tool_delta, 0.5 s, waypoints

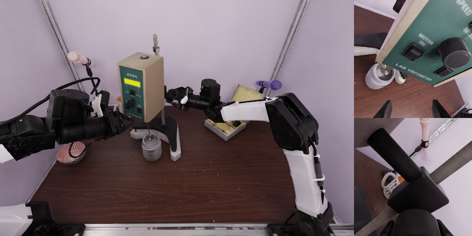R -30 388 626, -90 5 43, 25 -76 60, 47. L -165 355 405, 57 46 68, 77 -59 -24, 47. Camera 641, 0 63 77, 100 0 0

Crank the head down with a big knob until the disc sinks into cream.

R499497498498502441496 L500500500500500500499
